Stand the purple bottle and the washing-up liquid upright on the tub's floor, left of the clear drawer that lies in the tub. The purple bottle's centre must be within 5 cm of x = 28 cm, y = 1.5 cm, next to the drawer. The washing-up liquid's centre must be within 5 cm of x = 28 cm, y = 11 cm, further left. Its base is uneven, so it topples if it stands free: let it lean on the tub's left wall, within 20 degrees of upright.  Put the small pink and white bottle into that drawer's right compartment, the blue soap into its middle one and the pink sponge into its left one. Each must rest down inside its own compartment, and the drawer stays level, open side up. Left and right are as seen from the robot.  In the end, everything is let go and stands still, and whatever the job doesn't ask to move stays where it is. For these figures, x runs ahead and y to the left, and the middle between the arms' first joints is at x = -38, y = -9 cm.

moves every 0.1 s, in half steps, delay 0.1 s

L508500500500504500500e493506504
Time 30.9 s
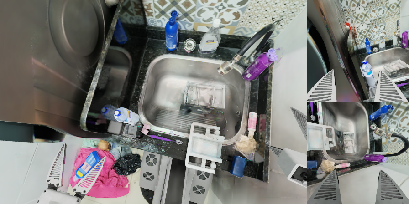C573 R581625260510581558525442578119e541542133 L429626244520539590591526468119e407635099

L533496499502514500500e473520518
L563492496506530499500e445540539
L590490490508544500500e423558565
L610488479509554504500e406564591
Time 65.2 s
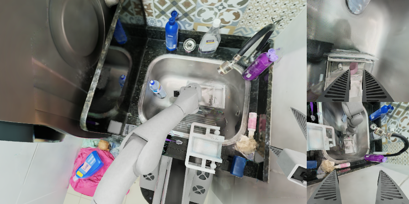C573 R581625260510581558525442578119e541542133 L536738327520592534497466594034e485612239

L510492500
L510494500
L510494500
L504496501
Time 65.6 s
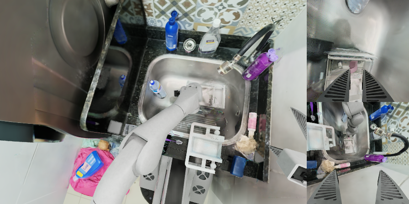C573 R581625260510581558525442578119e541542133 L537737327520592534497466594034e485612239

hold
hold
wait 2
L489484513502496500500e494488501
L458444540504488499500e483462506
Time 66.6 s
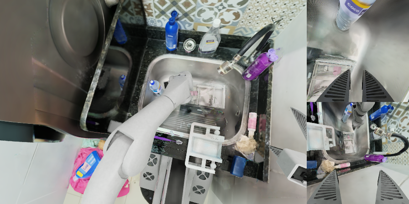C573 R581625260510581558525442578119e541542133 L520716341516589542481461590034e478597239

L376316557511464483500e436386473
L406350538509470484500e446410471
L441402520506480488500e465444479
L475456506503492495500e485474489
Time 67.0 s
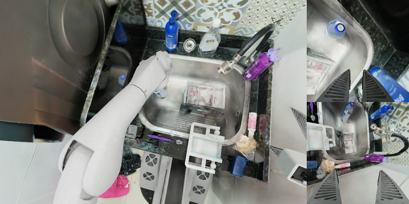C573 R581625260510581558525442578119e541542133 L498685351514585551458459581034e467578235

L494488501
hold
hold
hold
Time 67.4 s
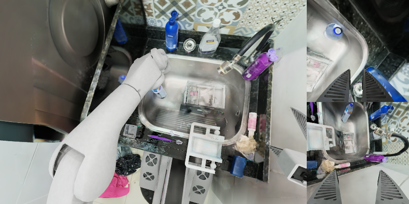C573 R581625260510581558525442578119e541542134 L496682351514585551456459580034e466575234

R488580474481502504500e499496531
R462744390440508516500e498492599
R469710400449506512500e499494584
R461730339437510512500e497502605
R460704326439510512500e497508603
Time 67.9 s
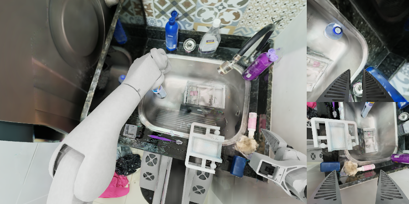C573 R575660243505595531531469590119e541541146 L496682352514585552455459580034e466575234

R474628377457506508500e500506570
R493534463486502501500
R499504496
hold
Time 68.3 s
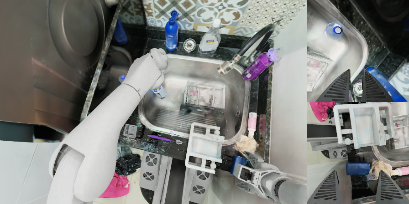C573 R571680225501600509535491593119e541542158 L496682352514585552455459580034e466575234

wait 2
R500524502500500502500e512500518
R499566506504500507500e536504551
R495580503502500510500e545508562
R488550494500500508500e529506538
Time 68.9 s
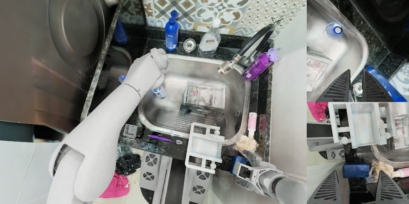C573 R572688226500599511535490593119e544542162 L496682352514585552455459580034e466575234

R493516495
hold
hold
hold
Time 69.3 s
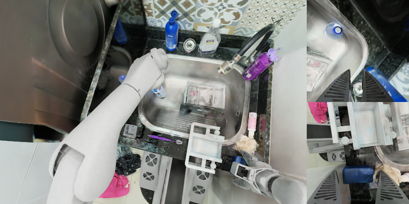C573 R571692226497599511536491593119e547543166 L496682352514585552455459580035e466575234

R500500500500500500460
R500500500500500500460
R500500500500500500460
R500500500500500500460
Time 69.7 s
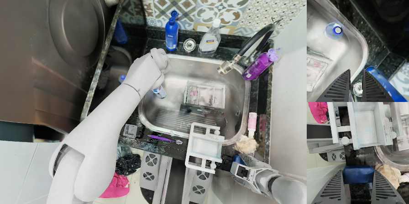C573 R571692226497599511536491593087e547543166 L496682352514585552455459580035e466575234

R500500500500500500460
R500500500500500500460
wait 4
R498480500e497496480
R493434497502498500490e491488434
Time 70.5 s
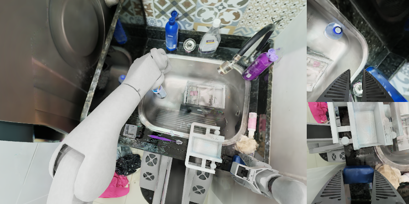C573 R571691225497599510536491593087e546542165 L496682352514585552455459580035e466575234

R491394496e487484396
R492402500505498497490e486490405
R497448505505500497490e492496448
R501482504
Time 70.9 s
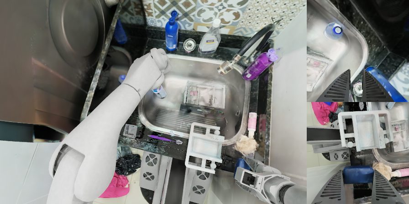C573 R569676224498599511534490593087e545541152 L496682352514585552455459580035e466575234

R500496502
hold
hold
R499498506e503500503
R503496524e506500517
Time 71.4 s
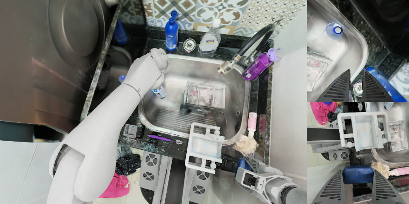C573 R569675224498599512535489593087e545540151 L496682352514585552455459580035e466575234

R510496545e508502537
R517500566502500500490e513504557
R522504587504502499490e516508572
R524508605506500499490e520516586
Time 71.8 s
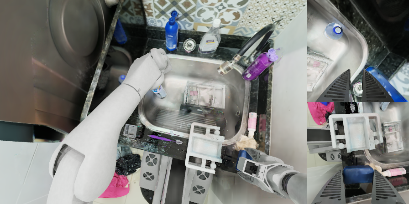C573 R571674234498599513535488593087e547541158 L496682352514585552455459580035e466575234

R527514619e523524599
R526524632504500499490e525534611
R523538638504498499490e527546617
R521550639504498499490e527558619
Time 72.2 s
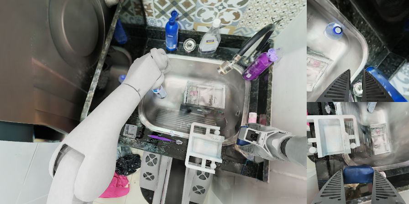C573 R576676260499598518535484592087e551547177 L496682352514585552455459580035e466575234

R516564640504496499490e525570619
R506576636504494499490e524584615
R495590630504492499490e523594610
R485600622504490501490e523604601
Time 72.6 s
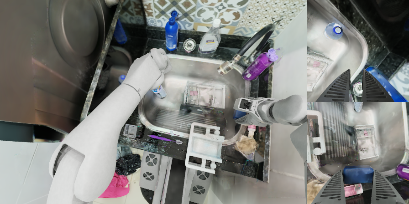C573 R578687288498597522532479592087e557560199 L496682352514585552455459580035e466575234

R476608610503490503490e521612592
R465612596503490503490e518616580
R453614581501488504490e514616569
R449612565501488506490e511612555
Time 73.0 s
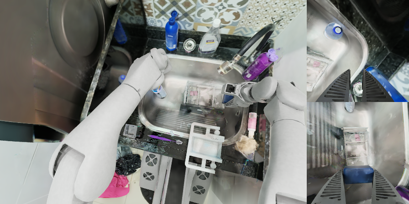C573 R573706311495596526527476593087e561581216 L496682352514585552455459580035e466575234

R444608550501488506490e510606543
R438600535501488506490e508596533
R445584527501490506490e503584524
R455568518501494506490e502570516
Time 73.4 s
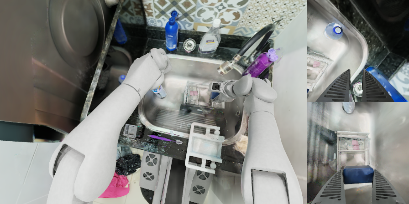C573 R563724321489596527520475595087e563600224 L496682352514585552455459580035e466575234

R461554509501494504490e500552510
R474534504e501532506
R486514503e500516502
R498504500
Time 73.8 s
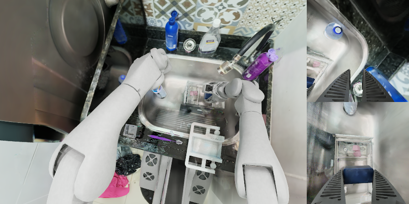C573 R557733323486595527518475595087e563609226 L496682352514585552455459580035e466575234

hold
hold
hold
hold
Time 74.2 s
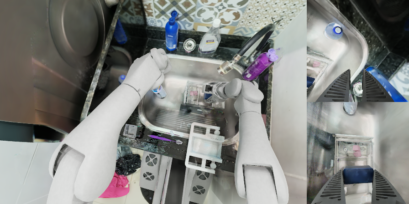C573 R557733323486595527518475595087e563610226 L496682352514585552455459580035e466575234

R501526504e505530503
R501574506e510576506
R500592500e510590506
R494564491e505558503
R497524495
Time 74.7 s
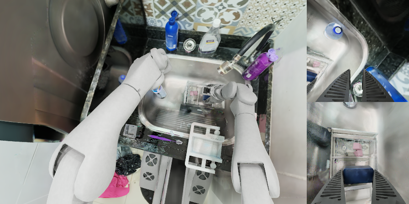C573 R556744324486595527518475595087e564619227 L496682352514585552455459580035e466575234

R502502502
R502500502
hold
R504502499
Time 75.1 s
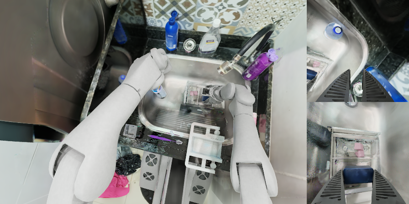C573 R556746324486595527518475595087e564621227 L496682352514585552455459580035e466575234

hold
R502500500500500498514
R500500500500500498508
R498500500500500500508
hold
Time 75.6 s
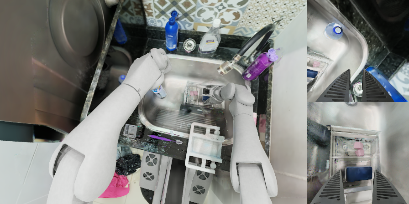C573 R557746324487595527518475595093e564621227 L496682352514585552455459580035e466575234

R498486498
R498474500
R497470503e504480499
R494472501e504480499
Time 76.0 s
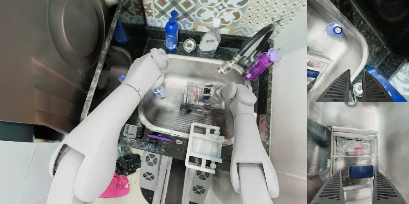C573 R556743323487595527518476595093e564618227 L496682352514585552455459580035e466575234

R509466504
R507470505
R500480502500500500460
R498488498498498500460
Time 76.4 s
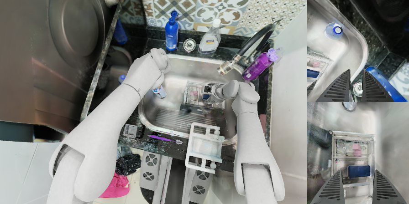C573 R557738324487595528518475595085e564614227 L496682352514585552455459580035e466575234

R498492498498498500464
R500496500500500500491
hold
hold
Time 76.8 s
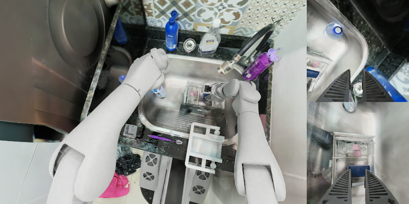C573 R557737324486595527518476595039e565614227 L496682352514585552455459580035e466575234

R496498501
R496498501
hold
hold
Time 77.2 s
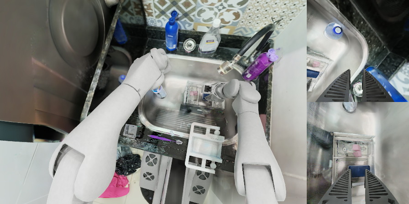C573 R557737324486595527518476595039e564613227 L496682352514585552455459580035e466575234

hold
R502498502500498498500e498498500
R509494502501496496500e498492500
R517488502502494491500e498484498
R525480502503490487500e497474497
R534468507507486484500e497464495
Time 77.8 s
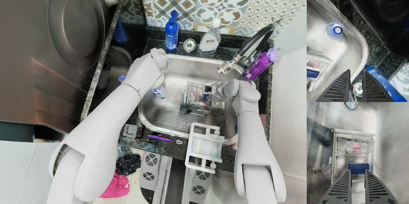C573 R559736324490596527514474596039e564611226 L496682352514585552455459580035e466575234

R538460506506482482500e494456493
R542452505506480480500e492452492
R542448503507476476500e491448490
R541442499507472476500e491442486
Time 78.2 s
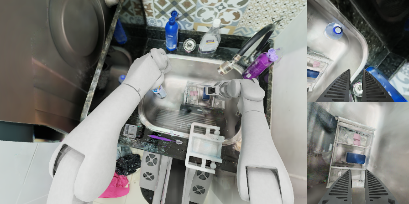C573 R568728324500595530497470595039e563604225 L496682352514585552455459580035e466575234

R538436495505470476500e490438482
R537434490502468475500e487436480
R527434482502464475500e486434476
R521432475501462477500e485430471
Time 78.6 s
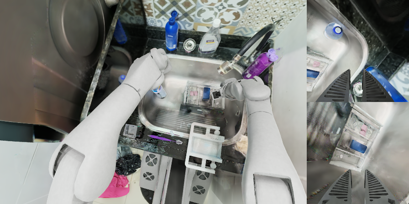C573 R576717323510594534470471591039e560592222 L496682352514585552455459580035e466575234

R517434465497462478500e482432467
R513438456495460479500e482434465
R508442445493460479500e481434461
R508446435490460482500e482436457
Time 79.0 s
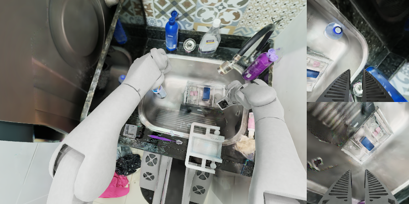C573 R579705315516592535441481578039e557579216 L496682352514585552455459580035e466575234

R508450426488462482500e482440457
R506456419486464485500e482442455
R509458414484466485500e479446453
R512460407482468486500e479450453
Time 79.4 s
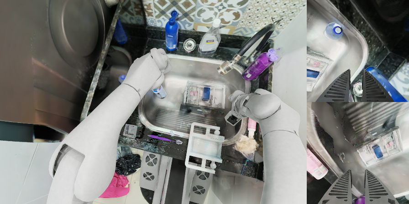C573 R581697300519593530420496560039e553568207 L496682352514585552455459580035e466575234

R511464405483470488500e481454453
R514468407483472488500e483460455
R516470410481476488500e484466458
R517472414481480490500e485470462
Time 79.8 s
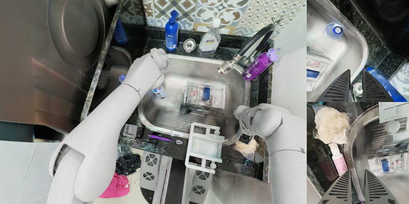C573 R583691281522595522409512541039e550559199 L496682352514585552455459580035e466575234

R517476422484484491500e486474464
R515480433486486493500e487478468
R514484445490488494500e490482474
R509488459493492495500e493486479
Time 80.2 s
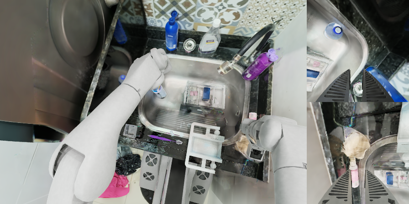C573 R587687266526595515406521528039e547555193 L496682352514585552455459580035e466575234

R505490476e495492489
R502496491e499498496
R501498496
hold
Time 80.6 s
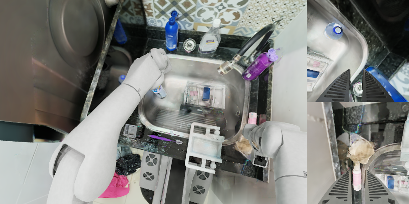C573 R588686262527595513406523525039e546553190 L496682352514585552455459580035e466575234

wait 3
R507524503498498498500e502510516
R518566508498496492500e499528539
R523578511498494490500e496534546
R515548501499498494500e498520527
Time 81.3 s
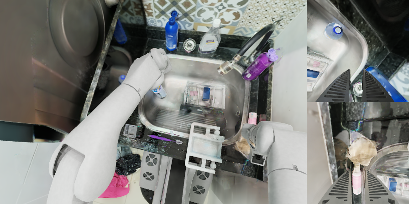C573 R590692263529595513406526523039e546555193 L496682352514585552455459580035e466575234

R504516499
hold
hold
hold
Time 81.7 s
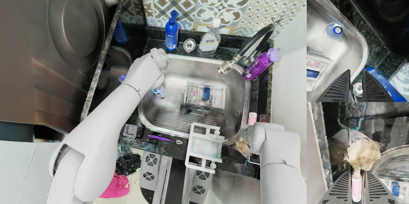C573 R591696263531594513406528522039e545558196 L496682352514585552455459580035e466575234

hold
hold
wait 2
R500500502500500500461
R500500502500500500461
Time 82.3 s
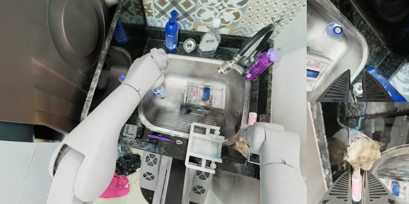C573 R591696263531594513407528522030e545558196 L496682352514585552455459580035e466575234

R500500500500500500480
R500500500500500500480
R500500500500500500480
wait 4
R490486521501500506490e506500501
R467452563507500515490e514498499
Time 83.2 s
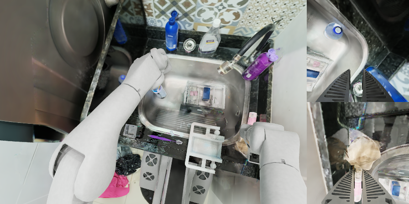C573 R590696264530594513406527522021e546558196 L496682352514585552455459580035e466575234

R451422591513500520490e520496497
R458426575510500516490e518496498
R479462535504500509490e510500500
R495492507
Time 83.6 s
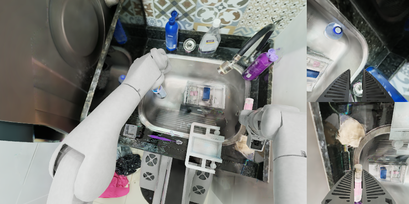C573 R583684278521596519404516523021e548557196 L496682352514585552455459580035e466575234

hold
hold
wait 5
R497504507e501504506
R494518526500500502490e509518523
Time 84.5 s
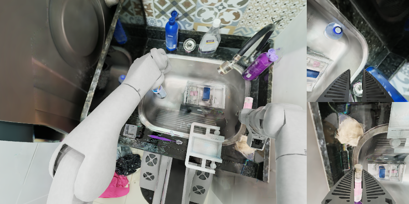C573 R583684279520596519404515524021e549558197 L496682352514585552455459580035e466575234

R487540552501498504490e520538545
R482566572500496508490e531560565
R477588581498496511490e540582577
R472608582498496511490e543600580
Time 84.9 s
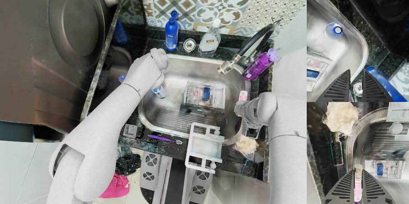C573 R581691290516597520403512522021e553567206 L496682352514585552455459580035e466575234

R472622576498496511490e542614577
R474630565498498511490e542624568
R477632552498498511490e540628557
R480626537498498509490e535622543
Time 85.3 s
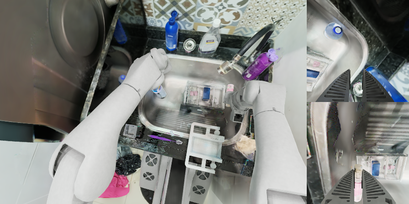C573 R576713306509597521402505519021e561587219 L496682352514585552455459580035e466575234

R483612522497500507490e528610531
R486588509497500507490e519586518
R492556502e510554510
R494526499e505524503
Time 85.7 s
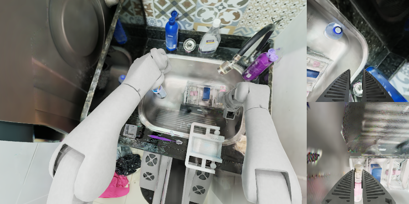C573 R573732311505598520402501518021e566606225 L496682352514585552455459580035e466575234

R496508501
hold
hold
hold
